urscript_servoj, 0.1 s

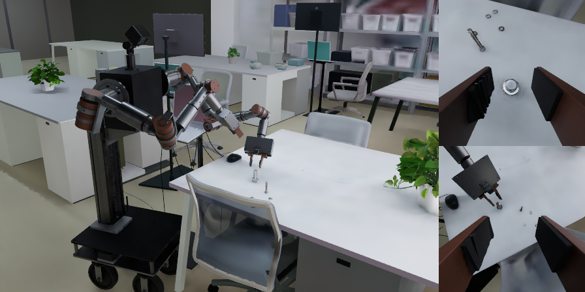R joints -19 72 42 -93 53 90 23, 526 -50 320, 43 44 -79, 72 -70 1, 49. L joints -128 -94 101 -73 -41 90 57, 575 124 98, 0 -64 -76, -100 -1 1, 42. Camera 1027 -1680 875, -32 88 -34, 94 34 0
servoj([-0.3271, 1.2560, 0.7404, -1.6245, 0.9323, 1.5632, 0.4016]) # right
rq_move(82) # right
servoj([-2.2289, -1.6462, 1.7587, -1.2708, -0.7107, 1.5754, 0.9993]) # left
rq_move(105) # left

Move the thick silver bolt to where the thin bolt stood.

servoj([-0.3321, 1.2575, 0.7361, -1.6243, 0.9282, 1.5582, 0.3988]) # right
rq_move(86) # right
servoj([-2.2279, -1.6467, 1.7619, -1.2736, -0.7089, 1.5750, 1.0023]) # left
rq_move(107) # left
